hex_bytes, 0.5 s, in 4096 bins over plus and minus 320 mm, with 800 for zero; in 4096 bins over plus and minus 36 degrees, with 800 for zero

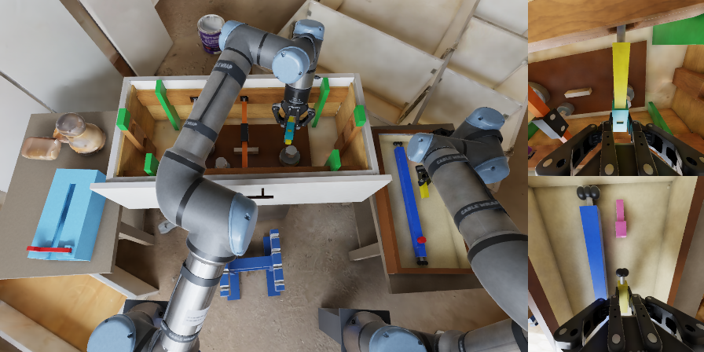R 586 881 330, 0 98 -20, 100 0 -1, 18. L 102 770 464, -7 92 -38, 99 2 -14, 28. Camera 1476, 2 93 37, 100 -2 0

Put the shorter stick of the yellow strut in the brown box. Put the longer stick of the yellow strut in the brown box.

80D800848800800800F6B800800800800800800FF6
